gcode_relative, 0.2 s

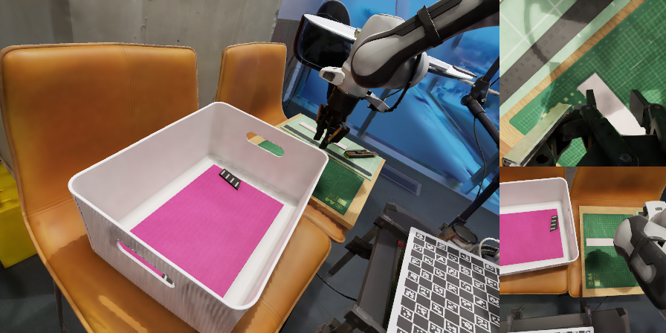R 594 -291 81, 1 0 -100, -76 65 -1, 41. Camera 455 442 440, 33 -73 -60, -77 -57 27

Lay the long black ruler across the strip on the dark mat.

G91 G1 X-3.6 Y-16.5 Z-0.5 A-0.3 B0.1 C-7.6 S40.8
